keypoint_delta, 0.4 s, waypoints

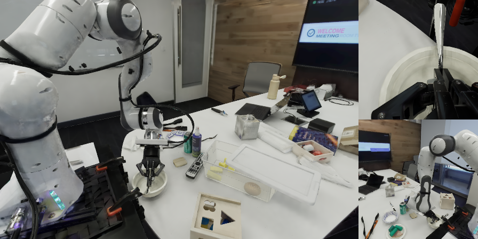R -131 569 550, -2 62 -78, -100 -2 0, 7. Camera 628, 0 43 90, 100 1 0

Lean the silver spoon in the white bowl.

R498511501495503502508504502
